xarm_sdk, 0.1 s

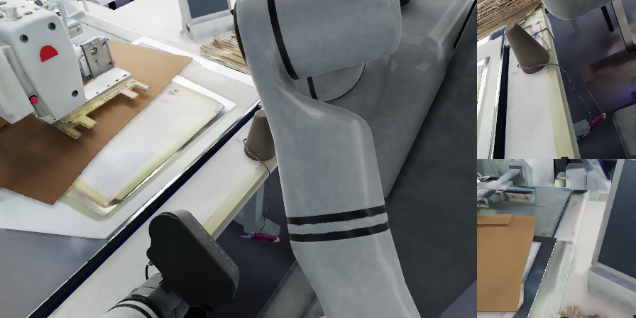R 425 -322 138, 78 22 -59, 25 -97 -3, 62. L 81 274 66, 22 -73 -64, -89 11 -44, 62. Camera -112 478 554, 39 -58 -72, -83 -56 0
right.set_servo_cartesian([424.8, -321.8, 137.7, -177.4, -54.0, 12.5])
right.set_gripper_position(850)
left.set_servo_cartesian([81.1, 274.3, 66.1, -145.7, -38.7, -120.4])
left.set_gripper_position(850)

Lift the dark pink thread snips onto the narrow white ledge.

left.set_servo_cartesian([65.9, 260.1, 50.5, -143.7, -37.0, -125.8])
